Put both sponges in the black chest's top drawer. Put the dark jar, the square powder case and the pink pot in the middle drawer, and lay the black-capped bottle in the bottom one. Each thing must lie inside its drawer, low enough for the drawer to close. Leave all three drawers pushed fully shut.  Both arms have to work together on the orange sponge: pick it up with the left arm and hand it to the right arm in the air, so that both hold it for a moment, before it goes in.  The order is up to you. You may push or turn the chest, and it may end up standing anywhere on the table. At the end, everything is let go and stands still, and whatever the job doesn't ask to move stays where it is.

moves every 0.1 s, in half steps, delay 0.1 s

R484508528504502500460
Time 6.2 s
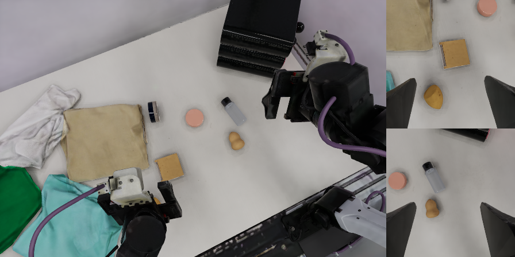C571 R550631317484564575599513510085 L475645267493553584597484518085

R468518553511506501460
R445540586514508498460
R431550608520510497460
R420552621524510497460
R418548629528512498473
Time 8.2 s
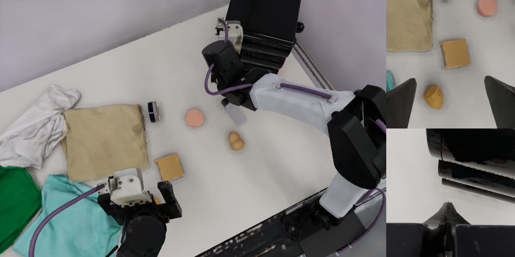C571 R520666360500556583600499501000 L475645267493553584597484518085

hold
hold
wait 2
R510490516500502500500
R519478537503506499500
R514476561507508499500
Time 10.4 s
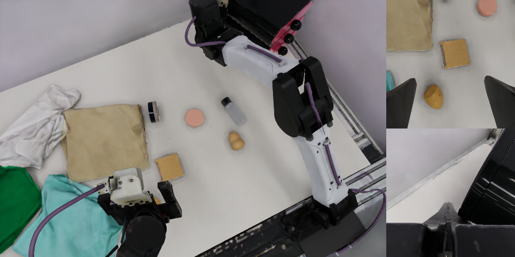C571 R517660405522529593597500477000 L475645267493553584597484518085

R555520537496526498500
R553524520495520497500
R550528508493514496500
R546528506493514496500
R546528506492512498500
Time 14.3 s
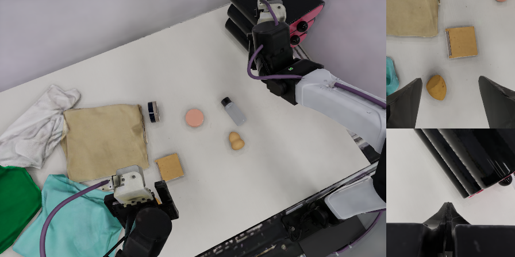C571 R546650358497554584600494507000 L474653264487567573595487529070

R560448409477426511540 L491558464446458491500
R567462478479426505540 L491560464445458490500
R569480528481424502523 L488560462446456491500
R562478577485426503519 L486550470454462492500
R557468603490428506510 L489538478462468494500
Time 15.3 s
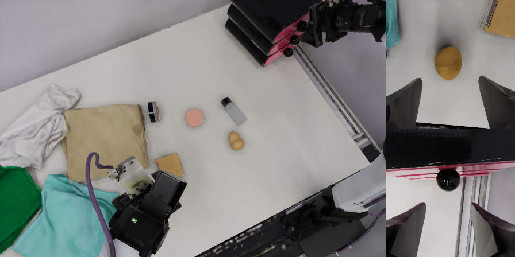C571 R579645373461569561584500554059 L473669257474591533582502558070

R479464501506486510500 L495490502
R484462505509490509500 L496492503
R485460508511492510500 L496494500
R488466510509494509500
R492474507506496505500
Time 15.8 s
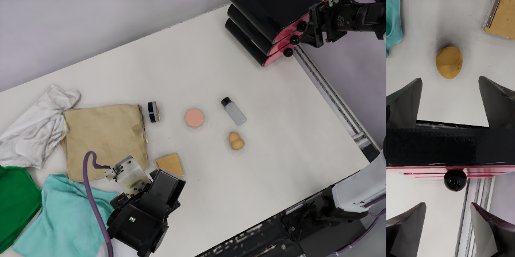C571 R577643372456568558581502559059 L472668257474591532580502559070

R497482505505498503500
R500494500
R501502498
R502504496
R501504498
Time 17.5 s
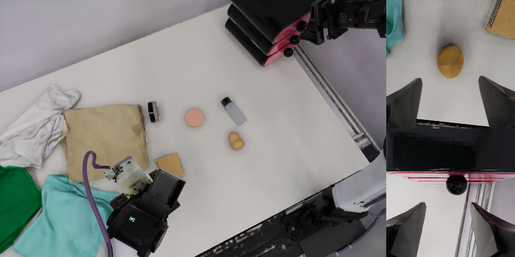C571 R576641372454566559580502560059 L472668257474591532580502560070

R502510519 L497526514503496499500
R504526536504500500500 L496552525505494498500
R498534544 L494566520503494499500
R491546547 L494576504
R486550540497500501500 L496566491
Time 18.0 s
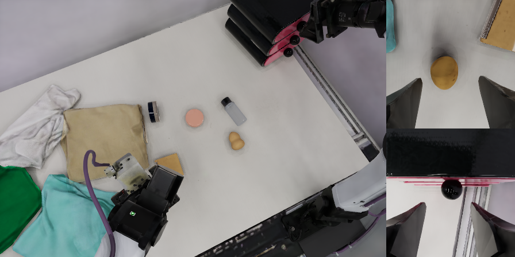C571 R577642375454565561580500560059 L472672260474591533579500562070

R483544534 L495554488496500503500
R483530525 L496540491
R482522518 L495530488
R486518513 L493524487
R490518511494500504500 L492522485494500504500
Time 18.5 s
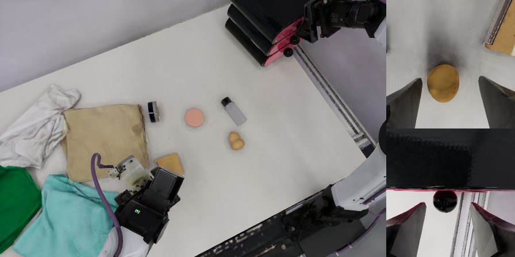C571 R576646379455565561580499560059 L472678261474591534579499562070

R490518511494500504500 L493522483494500504500
R489518508494500504500 L491522482494500504500
R489514508495500504500 L492520485494500504500
R492500507 L494514490
R495490506 L499506497
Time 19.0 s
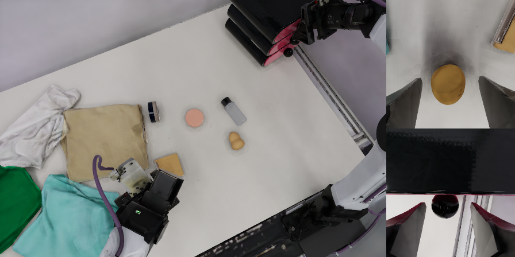C571 R575650379455567559580502560059 L471680259473591532579501562070

R499486506
R499492502
hold
hold
hold
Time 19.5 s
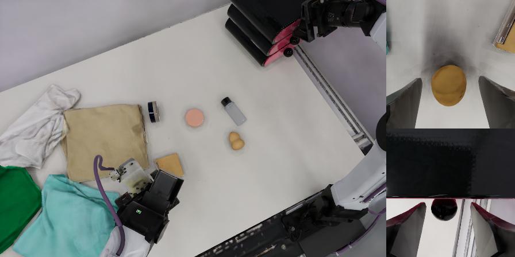C571 R575649380455566560581501559059 L471680259473591532579502562070

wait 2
R499502497498500499461 L498500499500500500460
R499502497498500499461 L498500499500500500460
R499502497498500499472 L500500500500500500469
R503502499501500498491 L499498502500500500494
R503502499501500498491
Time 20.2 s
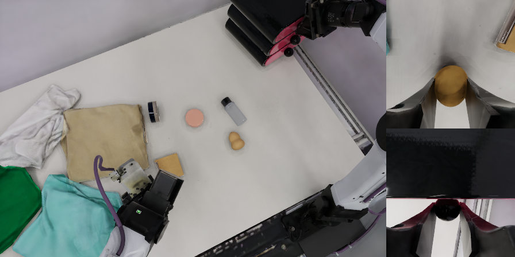C571 R574648380454565560580502560030 L471681259473591531579502562031

R503502499498500499491
hold
L499498502500500500506
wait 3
R490500493500518500490
R480498487500536500490
R463498476500546500490 L513470502501502494500
R450500466500552500490 L522444505503504486500
R448500462500550500490 L545422518513508462500
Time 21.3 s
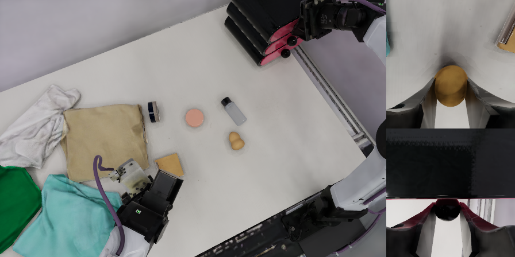C571 R571648378461566564586501551030 L471680259473591531579502562031

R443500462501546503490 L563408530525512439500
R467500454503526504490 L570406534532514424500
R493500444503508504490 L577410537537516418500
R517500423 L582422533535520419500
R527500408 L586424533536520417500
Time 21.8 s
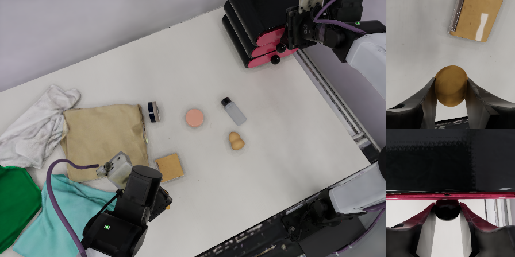C571 R564649371475567570594499535030 L478666264504590544574467558030

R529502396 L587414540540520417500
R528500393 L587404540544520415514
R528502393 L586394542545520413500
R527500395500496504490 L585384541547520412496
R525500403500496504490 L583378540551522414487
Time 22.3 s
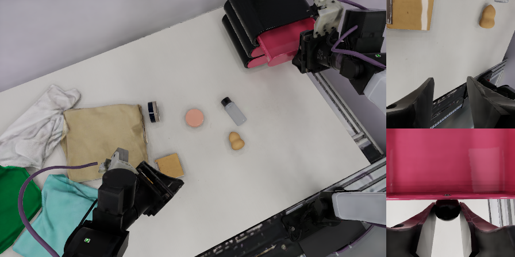C571 R571649353475567570594500534030 L488657270542570557554430546039

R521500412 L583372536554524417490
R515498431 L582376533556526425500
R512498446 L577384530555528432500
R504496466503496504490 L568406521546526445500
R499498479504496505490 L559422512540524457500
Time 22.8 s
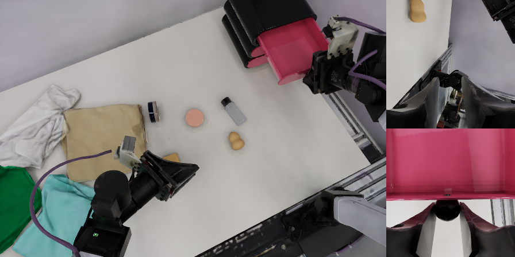C571 R576648340475568569594500534030 L499645279568532566522405524027

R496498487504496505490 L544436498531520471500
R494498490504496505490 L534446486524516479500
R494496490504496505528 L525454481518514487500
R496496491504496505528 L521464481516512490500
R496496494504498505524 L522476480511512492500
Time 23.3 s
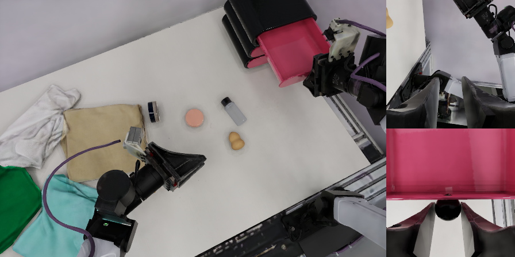C571 R576648338474567569594501535044 L503639282573516566510401512027

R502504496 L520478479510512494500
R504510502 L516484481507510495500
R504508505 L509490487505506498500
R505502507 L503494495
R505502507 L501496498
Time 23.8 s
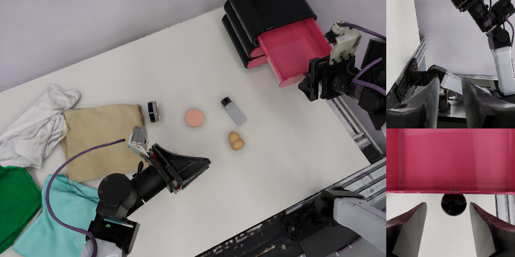C571 R575648337472566570593502536057 L505637280577511563508401508027

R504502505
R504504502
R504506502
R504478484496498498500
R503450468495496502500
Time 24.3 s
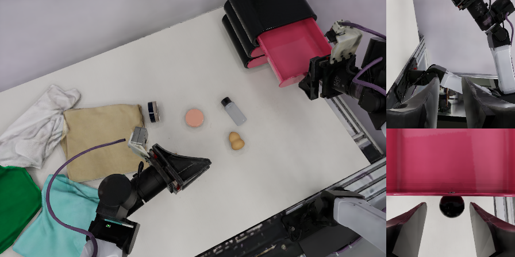C571 R575647338472565570593502536057 L506636280577511563508401507027

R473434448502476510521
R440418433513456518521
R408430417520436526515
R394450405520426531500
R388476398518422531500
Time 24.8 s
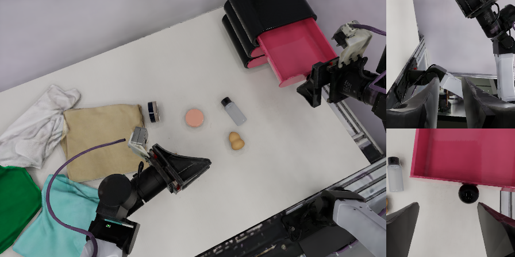C571 R570638330457559569587505549077 L506636280577511563508401507027

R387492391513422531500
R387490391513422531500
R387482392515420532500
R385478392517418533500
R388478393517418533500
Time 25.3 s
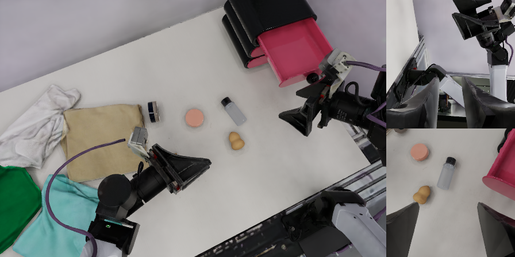C571 R553637314424543549559512580077 L506636280577511563508401507027

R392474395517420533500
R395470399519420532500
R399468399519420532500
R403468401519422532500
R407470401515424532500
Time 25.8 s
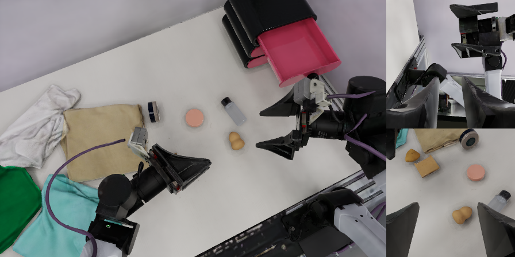C571 R534635297404526512515510598077 L506636280577511563508401508027

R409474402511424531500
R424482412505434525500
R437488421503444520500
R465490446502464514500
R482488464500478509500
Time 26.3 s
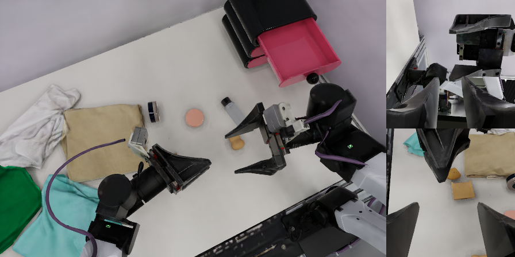C571 R518634282404512475475503597077 L506636280577511563508401507027

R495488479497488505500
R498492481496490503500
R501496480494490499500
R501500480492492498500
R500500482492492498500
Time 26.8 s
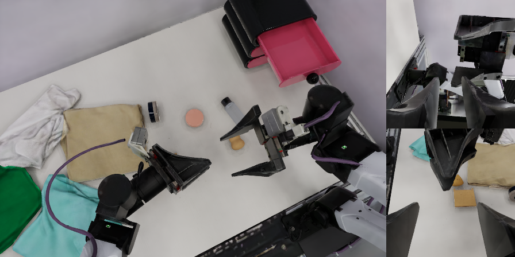C571 R517633281405509471471499596077 L506636280577511563508401507027

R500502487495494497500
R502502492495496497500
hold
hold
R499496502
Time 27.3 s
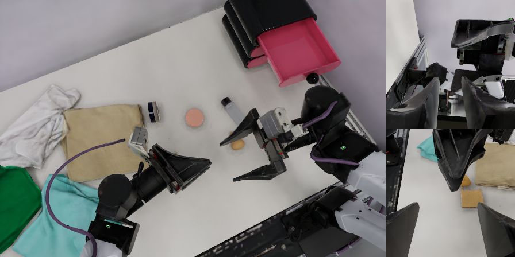C571 R517633278406509467467504594077 L506636280577511563508401507027

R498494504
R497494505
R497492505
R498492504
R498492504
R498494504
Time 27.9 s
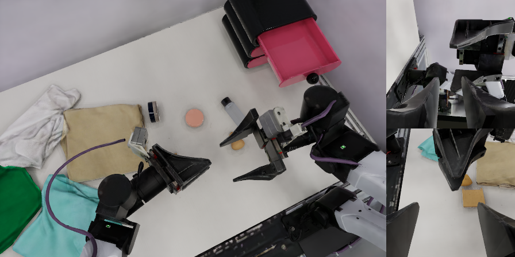C571 R517633278406509467467505594077 L506636280577511563508401507027

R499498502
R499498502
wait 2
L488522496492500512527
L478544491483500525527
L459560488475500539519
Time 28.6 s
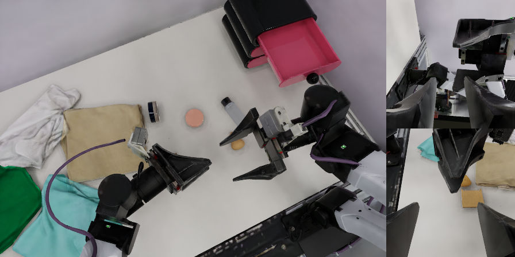C571 R517633279406509467467504594077 L506637279577513562510401509044

L446564486471498548500
L428566492469496556500
L420568493468494562500
L412576488464494567500
L405582483461494572500
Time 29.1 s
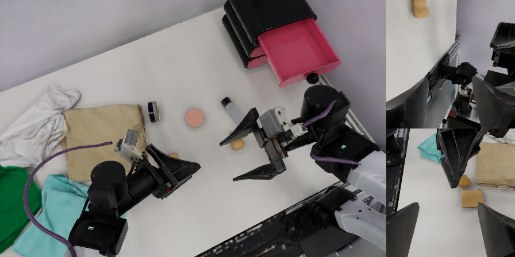C571 R517633279406509467467504594077 L497646277568543560537410522054

L404580480461494577500
L404578480464496578500
L406578481465498581500
L409582480466500584500
L411578481468500585500
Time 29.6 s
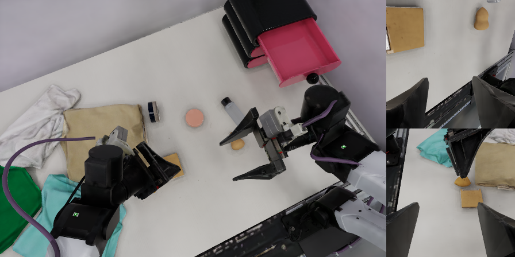C571 R517633279406509467468503595077 L482656277540575552569438536054

L413570480471502584500
L417562482471502582500
L418558485472502580500
L431550489477500567500
L446542491479500554500
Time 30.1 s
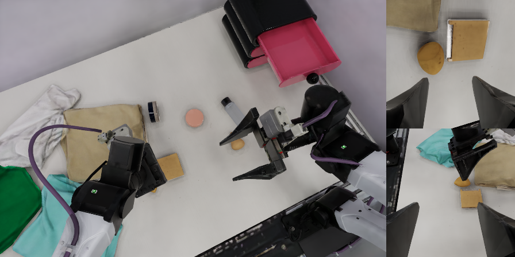C571 R517633279406509467468503595077 L471666275503592540590480539054

L462526492484500537500
L472512497490498524500
L479504498493498514500
L483502498495498511500
L487502498494498508500
